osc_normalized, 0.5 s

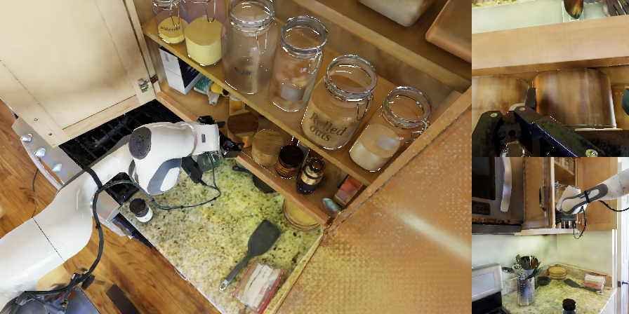R 825 -46 539, 73 -12 -67, 16 99 0, 88. Camera 463 -385 1361, 34 31 -89, 68 -73 1

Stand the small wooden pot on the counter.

[0.071, -0.013, 0.001, 0.000, 0.000, 0.000, -0.99]
